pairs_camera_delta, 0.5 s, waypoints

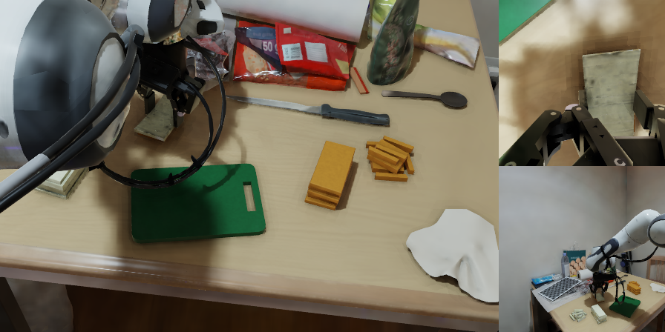R -139 -86 1018, -8 66 75, -89 -39 25, 49. Camera 743, 8 -65 -75

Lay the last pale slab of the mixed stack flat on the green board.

position x=+3 y=-24 z=-26 rotation rx=+0.2 ry=-0.2 rz=-0.3 grip=-15
